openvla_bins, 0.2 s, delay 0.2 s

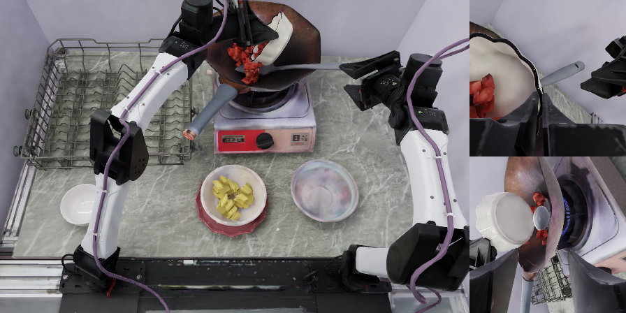R 266 -186 861, -25 -58 78, 35 70 63, 53. L 87 -291 871, 93 -30 23, 33 35 -88, 6. Camera 956, 4 -48 -87

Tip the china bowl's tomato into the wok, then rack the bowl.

128 128 128 128 128 128 154 119 117 132 111 143 116 0
